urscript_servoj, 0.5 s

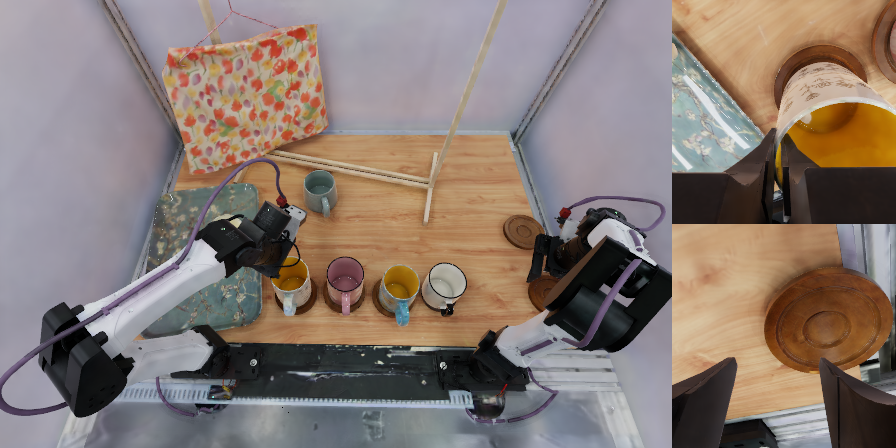R joints -42 92 57 -47 -4 -23, 197 -486 59, 16 -5 -99, -33 -94 -1, 64. L joints -38 67 51 -49 -7 -7, 199 168 131, 41 -17 -90, -49 -87 -6, 6. Camera -117 12 856, 51 2 -86, 2 -100 -2
servoj([-0.7335, 1.5995, 0.9999, -0.8186, -0.0712, -0.3942]) # right
rq_move(72) # right
servoj([-0.6702, 1.1772, 0.8986, -0.8536, -0.1257, -0.1171]) # left
rq_move(239) # left

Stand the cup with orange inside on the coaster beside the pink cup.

servoj([-0.7467, 1.5847, 0.9608, -0.7639, -0.0801, -0.4008]) # right
rq_move(71) # right
servoj([-0.6743, 1.1735, 0.8837, -0.8267, -0.1312, -0.1206]) # left
rq_move(255) # left
